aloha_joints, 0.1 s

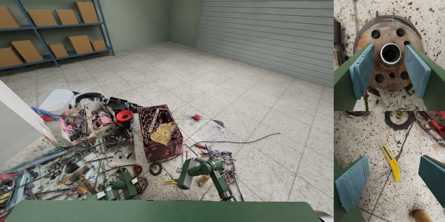R joints 95 -91 -109 -94 19 82 -46, 391 -80 193, 18 38 -91, 91 -42 0, 60. L joints -79 -68 143 -93 -6 41 5, 377 203 43, 25 -39 -89, -85 -53 0, 35. Torso joints 272. Base. Camera 139 -1 1007, 73 0 -68, 0 -100 1
[-1.376, -1.189, 2.495, -1.617, -0.112, 0.717, 0.085, 0.41, 1.666, -1.590, -1.896, -1.641, 0.327, 1.436, -0.808, 0.69, 0.272, 0.000, 0.000, 0.000]

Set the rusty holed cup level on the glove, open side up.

[-1.373, -1.182, 2.497, -1.657, -0.111, 0.748, 0.078, 0.42, 1.666, -1.589, -1.896, -1.641, 0.327, 1.436, -0.808, 0.70, 0.272, 0.000, 0.000, 0.000]
